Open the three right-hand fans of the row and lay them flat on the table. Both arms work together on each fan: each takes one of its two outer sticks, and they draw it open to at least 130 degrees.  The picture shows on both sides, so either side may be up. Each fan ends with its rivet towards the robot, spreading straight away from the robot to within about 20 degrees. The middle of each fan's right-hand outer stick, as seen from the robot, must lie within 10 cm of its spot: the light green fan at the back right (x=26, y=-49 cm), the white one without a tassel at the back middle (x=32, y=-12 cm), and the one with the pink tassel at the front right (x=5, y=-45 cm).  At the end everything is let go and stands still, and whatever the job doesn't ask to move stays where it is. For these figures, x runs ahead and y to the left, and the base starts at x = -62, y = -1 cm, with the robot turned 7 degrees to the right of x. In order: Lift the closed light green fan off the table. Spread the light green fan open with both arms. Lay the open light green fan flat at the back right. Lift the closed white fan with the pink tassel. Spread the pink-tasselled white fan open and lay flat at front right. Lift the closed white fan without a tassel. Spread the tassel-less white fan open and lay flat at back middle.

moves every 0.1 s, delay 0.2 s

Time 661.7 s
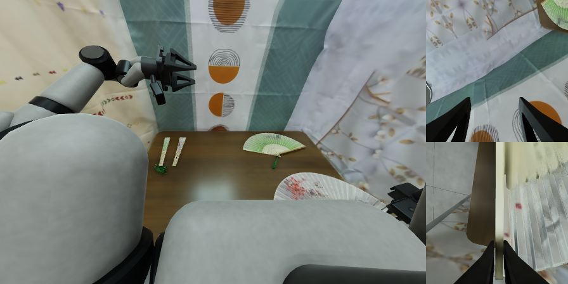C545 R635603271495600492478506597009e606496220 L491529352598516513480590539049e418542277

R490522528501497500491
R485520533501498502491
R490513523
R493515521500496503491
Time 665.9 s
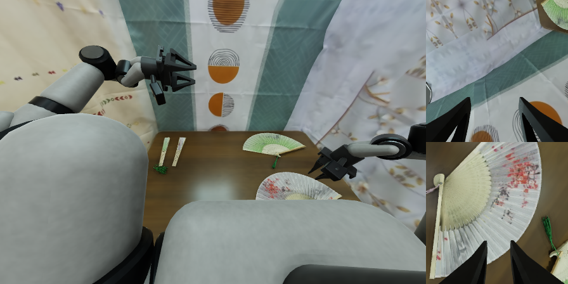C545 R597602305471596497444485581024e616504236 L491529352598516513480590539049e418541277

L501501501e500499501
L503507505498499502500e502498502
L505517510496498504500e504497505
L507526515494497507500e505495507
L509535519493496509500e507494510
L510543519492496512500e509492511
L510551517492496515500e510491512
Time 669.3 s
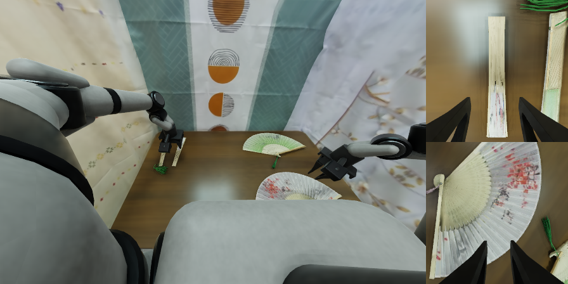C545 R596602305471596497444486581024e616505237 L455618355499600500400499505048e439522292

R477500508 L503521502
R482501506 L503517500
R480501508 L502517501
R477501508 L502516501
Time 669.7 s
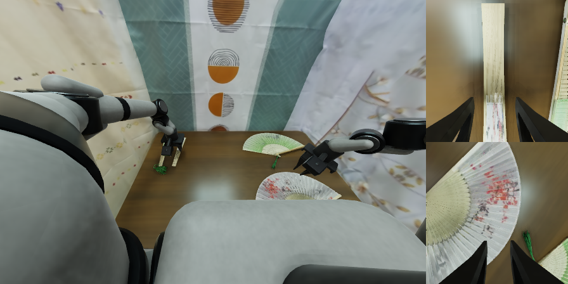C545 R584601310471596497443485581024e617506240 L454627357499600500400499505042e441528295

R478500506 L503515497
R484501506 L502507499
R484500506 L501502500
R489500503 L501500500500499499460
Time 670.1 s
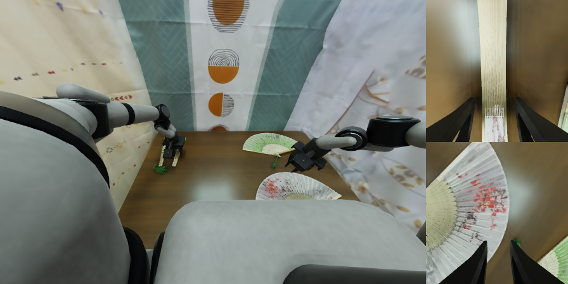C545 R576601313471596497443485581024e618507243 L454632357499600500400499505042e441531296

R497500501 L501500500500499500460
L501500500499499500472
R502500500 L501500499499499499473
R502501500 L501500499500500500473
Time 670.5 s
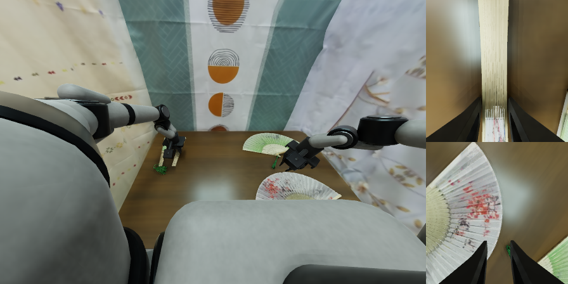C545 R573601313470595497443485580024e618508244 L454632358499600501400499505028e441531296

R502501500 L501500497499500500473
R493494503501499501500 L501491498
R483488506501497503500 L500483499
R475484508502494506500 L504471498
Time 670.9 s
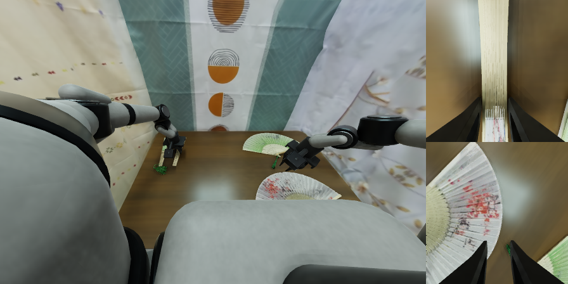C545 R573601314470595497443485581024e618508245 L455632357500600500400500504028e441530296

R473482511504491508500 L508462497501500500490
R474482509504490509500 L510459496
R483489506503494506500 L504474498
R486490507502495506500 L509479494498499496490
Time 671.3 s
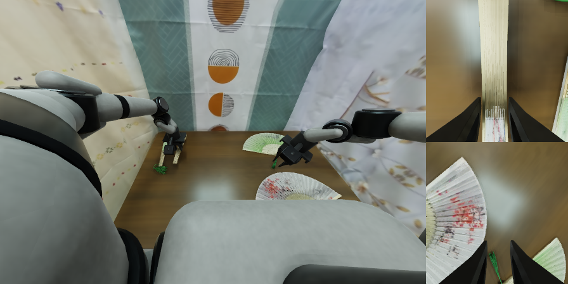C545 R562595316462592496437477574024e618509247 L459620356502600500400502504028e440525294

R481487508503493507500 L518480487495498491490
R475483511504491509500 L524474484494498489490
R482489505502494506500 L514480493497499494490
R484490506502494506500 L513481492497499494490
